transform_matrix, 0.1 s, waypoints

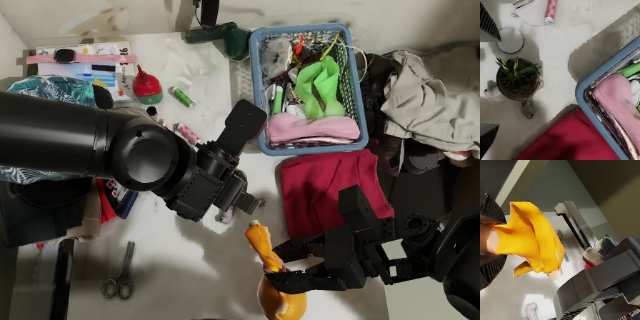R 204 -64 140, -10 85 -52, 85 -20 -49, 35. L 351 14 115, 21 -15 -97, -58 -82 0, 88. Camera 151 15 855, 32 -3 -95, -2 -100 3
right matrix: 0.524 0.846 -0.097 0.204 0.488 -0.205 0.849 -0.064 0.698 -0.492 -0.520 0.140; gripper: 0.035
left matrix: 0.789 -0.576 0.213 0.351 -0.555 -0.817 -0.153 0.014 0.262 0.003 -0.965 0.115; gripper: 0.088

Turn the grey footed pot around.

right gripper: 0.020
left matrix: 0.792 -0.573 0.210 0.360 -0.553 -0.820 -0.150 0.014 0.258 0.003 -0.966 0.091
